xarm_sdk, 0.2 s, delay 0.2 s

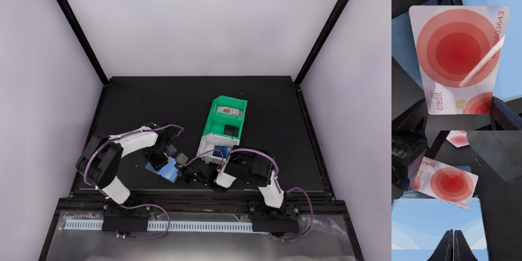R 184 107 32, 44 79 -42, 87 -49 0, 0. L 189 207 44, -9 20 -98, -75 -66 -7, 53. Camera -182 -3 965, 51 3 -86, 2 -100 -2
right.set_servo_cartesian([184.2, 106.9, 31.5, 179.7, -65.0, 61.2])
right.set_gripper_position(0)
left.set_servo_cartesian([189.0, 206.9, 43.6, -176.0, 11.9, -48.0])
left.set_gripper_position(519)

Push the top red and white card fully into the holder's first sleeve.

right.set_servo_cartesian([183.9, 105.9, 29.4, 179.6, -64.3, 60.9])
left.set_servo_cartesian([187.7, 202.0, 37.5, -177.3, 9.3, -48.2])
left.set_gripper_position(489)
